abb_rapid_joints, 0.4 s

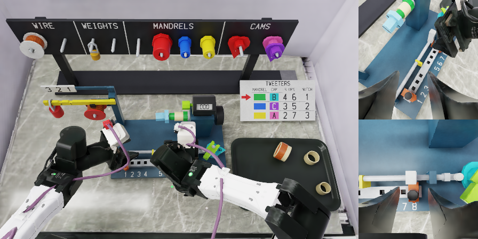R joints 56 100 61 -19 39 44, 294 -30 78, 75 0 -66, 0 -100 1, 50. L joints -16 66 36 4 39 17, 290 117 170, 48 -80 -35, -86 -51 0, 50. Camera -24 5 951, 46 -3 -89, -2 -100 3
T_ROB_R: MoveAbsJ [55.7,99.8,61.0,-18.5,39.1,43.6], vmax, fine, tool0;
T_ROB_R: g_MoveTo 49.8;
T_ROB_L: MoveAbsJ [-16.4,66.4,36.1,4.0,38.7,17.2], vmax, fine, tool0;
T_ROB_L: g_MoveTo 49.8;

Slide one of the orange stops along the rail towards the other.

T_ROB_R: MoveAbsJ [55.6,100.0,59.5,-17.0,37.6,43.5], vmax, fine, tool0;
T_ROB_R: g_MoveTo 48.9;
T_ROB_L: g_MoveTo 49.7;
